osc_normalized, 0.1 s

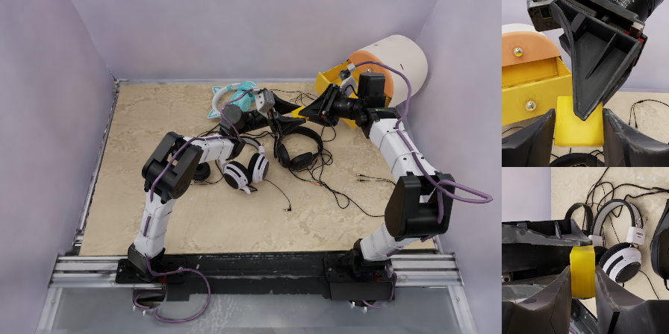R 401 -149 246, 54 73 -42, 8 -54 -83, 19. L 398 -133 245, 12 -95 29, -99 -14 -4, 41. Camera -161 15 954, 48 0 -88, -1 -100 0

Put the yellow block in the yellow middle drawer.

[0.000, 0.013, -0.002, 0.012, 0.015, 0.010, 1.00, -0.005, 0.035, -0.005, 0.003, 0.007, -0.004, -0.41]
